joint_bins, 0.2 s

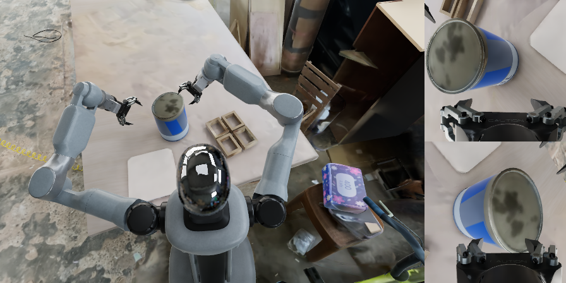R joints -126 -71 104 66 30 16 -60, 616 87 1042, 19 54 -82, 47 68 56, 74. L joints 136 22 -126 -85 -16 -18 81, 544 321 1021, 31 -38 -87, -72 50 -47, 101. Camera -190 -9 1937, 52 -3 -86, -7 -100 -1

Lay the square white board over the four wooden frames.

132 133 128 140 133 114 125 82 126 121 128 127 124 132 135 255
